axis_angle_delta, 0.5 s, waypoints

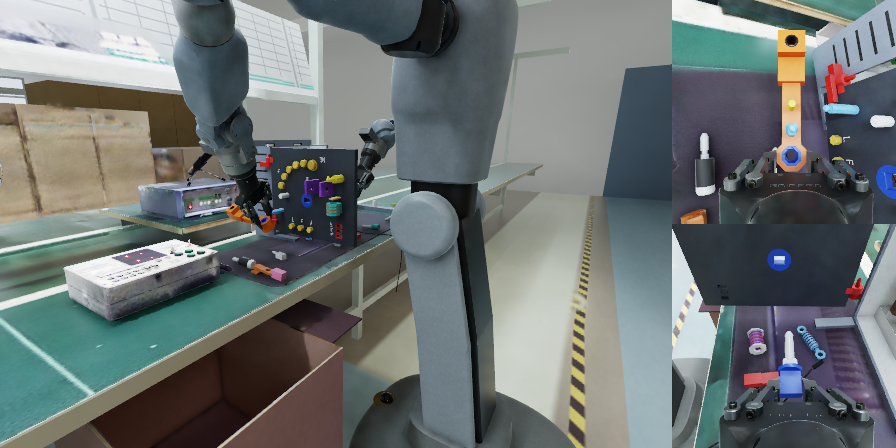R 360 -148 108, 2 67 -74, 100 -4 0, 24. L 397 189 96, 21 -53 -82, -9 -85 53, 34. Camera -273 801 309, 57 -79 -24, -81 -59 0

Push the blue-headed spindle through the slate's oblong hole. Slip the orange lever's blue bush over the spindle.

right position: -1.3 9.6 2.7; rotation: 0.83 0.05 -0.55 3.2; gripper: 0.0
left position: -1.2 -0.6 1.2; rotation: -0.96 -0.23 -0.16 17.2; gripper: 0.0
